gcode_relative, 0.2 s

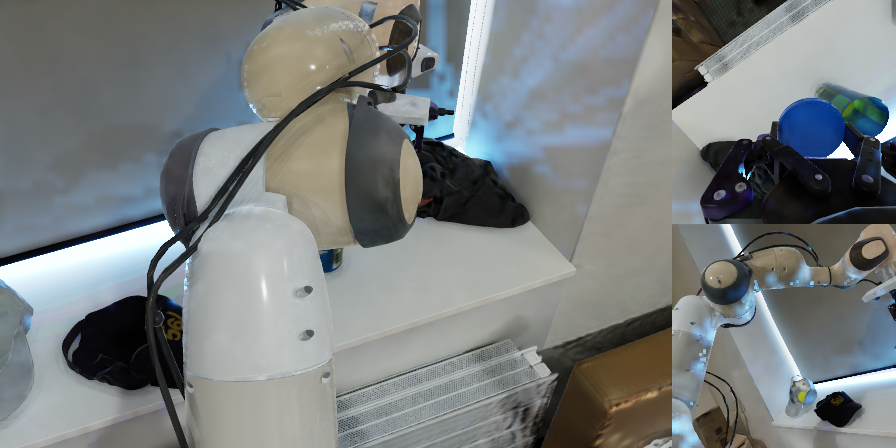R 665 -290 255, -1 1 -100, 41 91 0, 77. Camera -185 1 907, 73 -19 -66, -25 -97 0

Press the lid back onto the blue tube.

G91 G1 X3.0 Y6.1 Z-0.9 A0.1 B0.1 C0.8 S60.4
